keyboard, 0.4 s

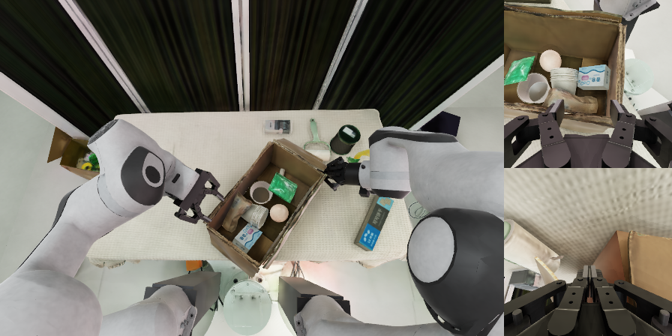R 242 794 283, -69 67 27, -37 -1 -93, 1. L -112 636 125, 48 84 -25, -48 1 -88, 55. Camera 864, -1 93 36, 100 1 0

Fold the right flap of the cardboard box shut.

R> d10 r18 w13 i2 e6 j3 x1 L> a45 f6 s14 k2 q3 l4
